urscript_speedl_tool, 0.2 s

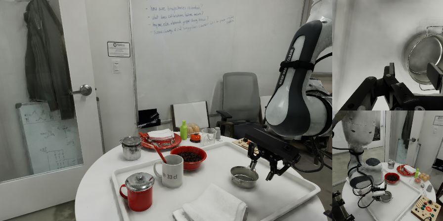R 329 369 536, -14 98 16, -61 -21 76, 48. Camera 446, 0 25 97, 100 1 0

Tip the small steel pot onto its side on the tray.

speedl(in_tool([0.001, -0.003, 0.044, 0.03, -0.01, 0.03]), a=5)
rq_move(109)
